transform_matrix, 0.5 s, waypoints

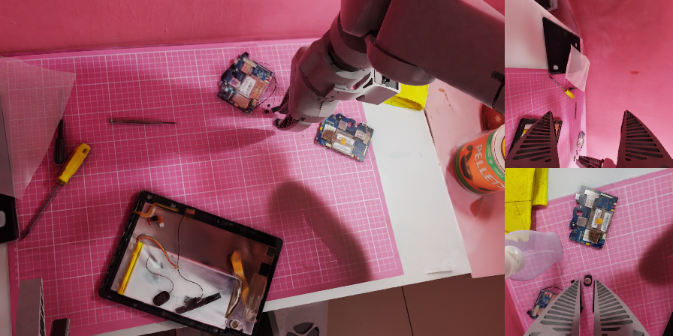R 601 -101 34, 2 7 -100, -97 23 0, 21. L 360 254 180, 93 -2 -36, 36 -1 93, 119. Camera 370 124 739, 21 -21 -96, -16 -97 18
right matrix: -0.230 -0.973 0.017 0.601 -0.971 0.230 0.069 -0.101 -0.071 -0.001 -0.997 0.034; gripper: 0.021
left matrix: 0.018 0.361 0.932 0.360 1.000 -0.008 -0.016 0.254 0.002 0.932 -0.361 0.180; gripper: 0.119

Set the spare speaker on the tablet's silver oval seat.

right matrix: -0.290 -0.957 0.019 0.602 -0.955 0.290 0.063 -0.099 -0.066 0.000 -0.998 0.019
